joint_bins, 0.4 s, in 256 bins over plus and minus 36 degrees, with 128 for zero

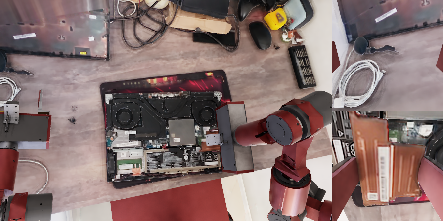R joints 113 -115 -109 -103 -19 132 -69, 259 -85 71, 1 0 -100, 100 -10 1, 57. L joints -63 -88 108 -130 27 38 -3, 461 413 78, 92 -2 -39, -15 -94 -30, 92. Camera 252 168 686, 18 -20 -96, -17 -97 17

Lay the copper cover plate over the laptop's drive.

127 131 131 134 131 120 128 128 128 128 128 128 128 128 128 252
